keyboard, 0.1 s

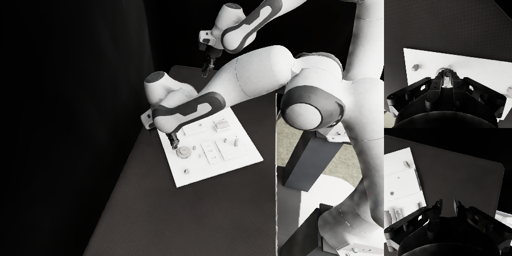R 62 744 1021, -31 95 -1, -3 0 100, 29. L -77 817 627, 13 99 -6, -43 11 90, 14. Camera 890, 0 75 66, 100 0 0

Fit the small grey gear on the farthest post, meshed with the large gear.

L> a1 r1 w1 x14
